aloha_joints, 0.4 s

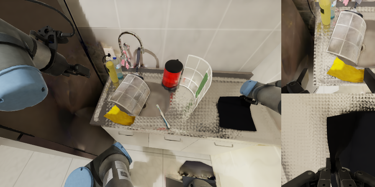R joints -114 -114 -104 -36 104 73, 559 -587 87, 33 11 -94, -94 12 -32, 9. L joints -46 -55 -110 -84 71 40, 378 325 411, 47 0 -88, 0 -100 0, 88. Camera 77 5 745, 56 11 -82, 12 -99 -5
[-0.796, -0.954, -1.927, -1.466, 1.239, 0.704, 1.00, -1.997, -1.990, -1.820, -0.636, 1.807, 1.270, 0.10]

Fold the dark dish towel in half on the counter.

[-0.796, -0.954, -1.927, -1.466, 1.239, 0.704, 1.00, -2.054, -1.895, -2.098, -0.161, 1.904, 1.251, 0.00]
